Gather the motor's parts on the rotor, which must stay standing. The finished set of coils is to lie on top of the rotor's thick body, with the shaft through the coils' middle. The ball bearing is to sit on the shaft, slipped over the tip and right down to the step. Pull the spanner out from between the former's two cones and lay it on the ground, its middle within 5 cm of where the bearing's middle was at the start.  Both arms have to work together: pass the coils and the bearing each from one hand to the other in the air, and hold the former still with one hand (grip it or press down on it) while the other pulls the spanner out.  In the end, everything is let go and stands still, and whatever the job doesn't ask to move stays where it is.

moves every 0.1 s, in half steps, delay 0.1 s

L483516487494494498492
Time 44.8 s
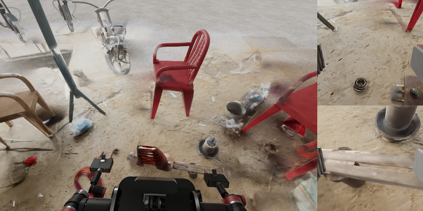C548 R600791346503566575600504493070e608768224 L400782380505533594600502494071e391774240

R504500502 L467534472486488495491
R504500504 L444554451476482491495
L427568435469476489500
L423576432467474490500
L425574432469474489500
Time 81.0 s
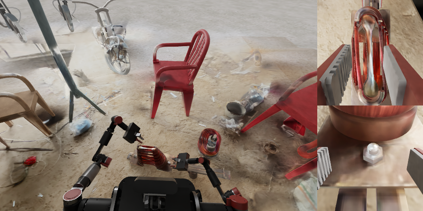C548 R531834378430567522530500595061e611776297 L469775399564575481470501405026e400738350

R482528505
R490514502
R496502500
hold
hold
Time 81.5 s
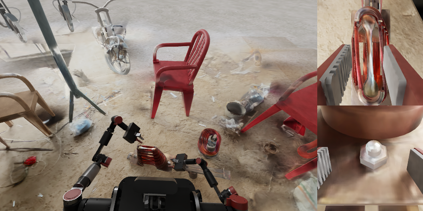C548 R528839379429567522530500595061e607777298 L469775399564575481470501405026e400738350

hold
R500504500
R500506500
R500506500
R500506500
R500506500
R500504498
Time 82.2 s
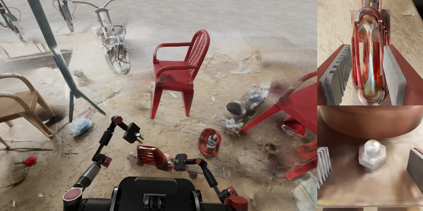C548 R527839379429567522531501595061e607777298 L469775399564575481470501405026e400738350

R500502500
hold
R500502500
R500502500
R500504500
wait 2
R502502500
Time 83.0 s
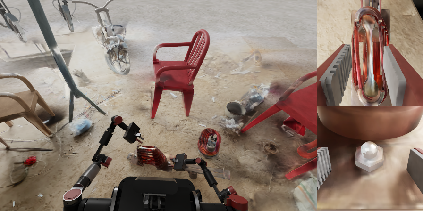C548 R527839380429567523530500595061e606777299 L469775399564575481470501405026e400738350

R502504500
hold
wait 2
L506514498
L512528495
L518548491500496500500
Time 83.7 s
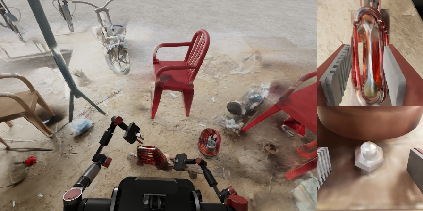C548 R527839380429567523531500595061e606777299 L469776399564575480470500405026e401740350

R500504500 L524562491500494500500
L523566489500494500500
L521564489
L518558493
L514554495
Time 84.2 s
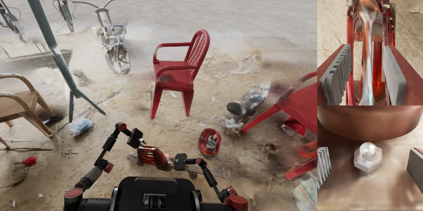C548 R527839380429566523531500595061e606777299 L475792397564575483474501404026e403748345

L510542498
R502502500 L508534498
L506522498
L504514498
L502506500500498500475
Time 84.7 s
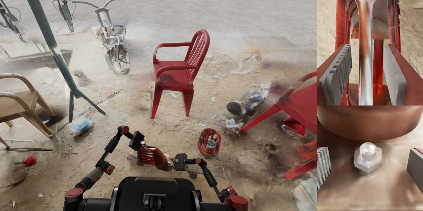C548 R527839380429566523531500595061e606777299 L477801396564575483474501403026e405750343

L502502500500498500475
L500500500500500500485
L500500500500500500489
L500500500500500500489
L500500500500500500489
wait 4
L498492500
L496486500
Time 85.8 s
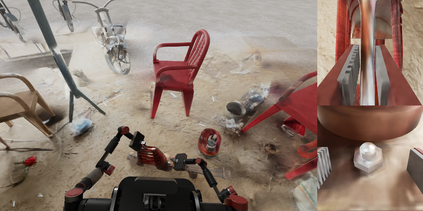C548 R527839380429566523531500595061e606777299 L477801397564575484475501403013e405750343

L494472500
L492456502
L486442505
L484434505
L488442505
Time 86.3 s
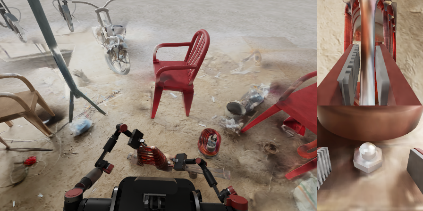C548 R527839380429566523531500595061e606777299 L475791397564575484475501403013e403749345

L490456504
L494478502
R500504500 L498494502
hold
hold
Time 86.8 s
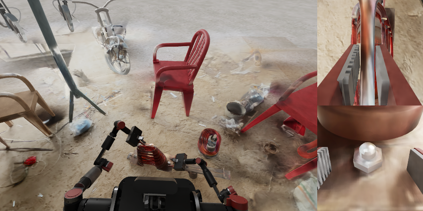C548 R527840380429566523531500595061e606777299 L473783397564575484474501403013e401746346

R502502500
R504490498 L476500507498488502490
R504480498 L451500516498476502490
R510460498 L417512526496462504490
R516444495 L395520533494450506490
R528436493 L389534531496446506490
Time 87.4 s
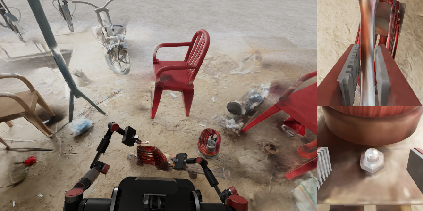C548 R528834379429567522530500595061e609776298 L461784401565576496497498400013e394752341

R536430490 L391542529496444506490
R542428490 L395554525494444506490
R543428488 L397564523494446506490
R534444490 L399570521494446506490
R524458493 L399572521494446508490
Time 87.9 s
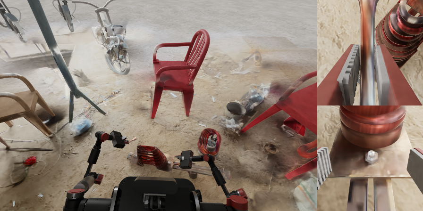C548 R538816376429567522530500595061e619773296 L433797409555580524547494412013e384764327

R512478497 L403576519494446508490
R502494500 L407578519494446506490
L417584520494446506490
L423590522496446506490
L435598519496446506490
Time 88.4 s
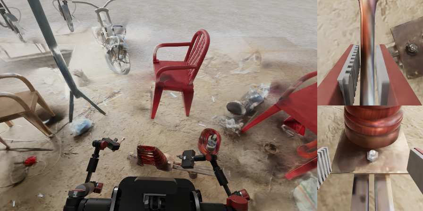C548 R539812375429567522530500595061e622772295 L408817415532584544585495448013e385772315

L441602519494446506490
L451606518494448506490
L455610520494446508490
L465604518496456506490
L473594517498466504490
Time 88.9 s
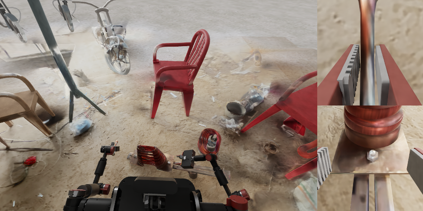C548 R539812375429567522530500595061e622772295 L393846420503588548600498496013e396774314

L483582511498480502490
L496570506500494502490
L498552504
L500538502
L500522504
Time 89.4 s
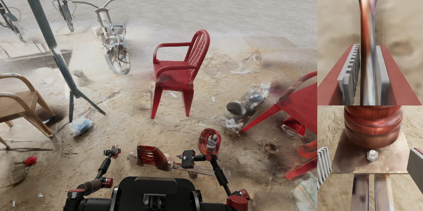C548 R539812375429567522530500595061e622772295 L391866422496588547600500509013e400770322

L500514502
L500504504
hold
hold
hold
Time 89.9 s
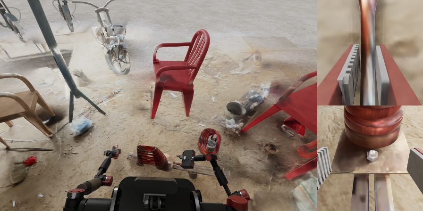C548 R539812375429567522530500595061e622772295 L391869422496588547600500509013e400768324

hold
L498500500500500500527
L500500500500500500527
L500500500500500500520
L500500498500500500508
hold
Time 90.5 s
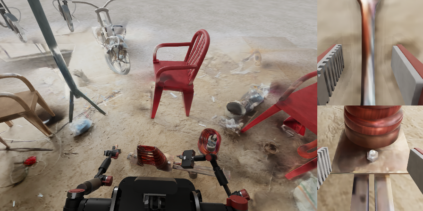C548 R539812375429567522530500595061e622772295 L390868423496588547600500509039e400769324

hold
hold
L502486492
L501470486
L501450472
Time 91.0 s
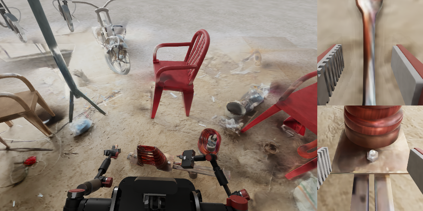C548 R539812375429567522530500595061e622772295 L390865423495587548600500509039e400770321

L504432464
L504422456
L504416456
L502432466
L503450476
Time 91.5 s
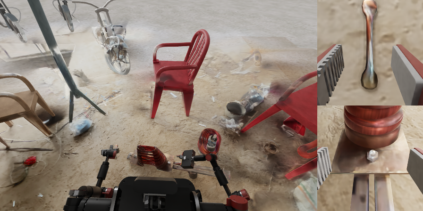C548 R539812375429567522530500595061e622772295 L391846414495587548600500509039e401778307

L501474486
L500494496
hold
hold
hold
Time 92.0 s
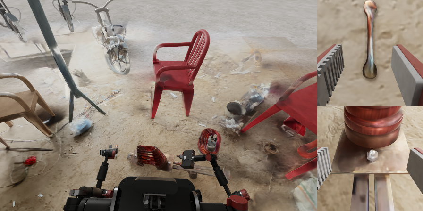C548 R539812375429567522530500595061e622772295 L391841411495588548600500510039e401779305

hold
hold
hold
hold
hold
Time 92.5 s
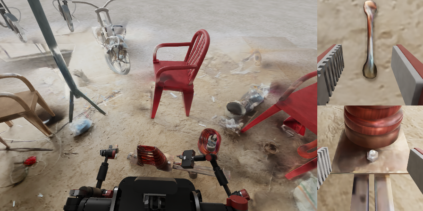C548 R539812375429567522530500595061e622772295 L391841411495588548600500510039e401779305

hold
hold
hold
hold
hold
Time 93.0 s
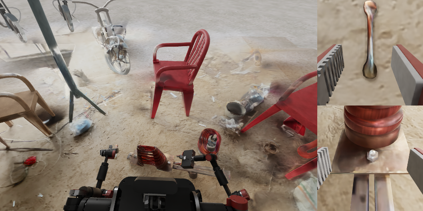C548 R539812375429567522530500595061e622772295 L391841411495588548600500510039e401779305

done
